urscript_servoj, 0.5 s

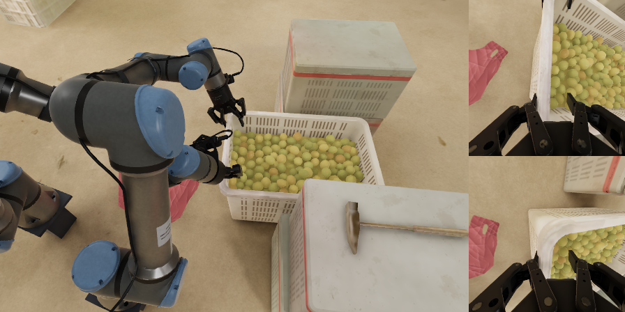R joints -78 -115 -91 -79 66 -3, 615 -198 282, -4 -47 -88, 51 -76 39, 56. L joints -150 -113 -106 -25 108 -82, 421 -309 285, 51 -9 -86, 52 -76 39, 56. Camera 42 -585 1073, 48 32 -82, 56 -83 0
servoj([-1.3656, -2.0092, -1.5896, -1.3714, 1.1461, -0.0522]) # right
rq_move(92) # right
servoj([-2.6206, -1.9792, -1.8518, -0.4354, 1.8830, -1.4342]) # left
rq_move(91) # left

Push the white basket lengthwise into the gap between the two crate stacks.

servoj([-1.3540, -2.0040, -1.5948, -1.3747, 1.1466, -0.0401]) # right
rq_move(91) # right
servoj([-2.6180, -1.9676, -1.8695, -0.4238, 1.8817, -1.4324]) # left
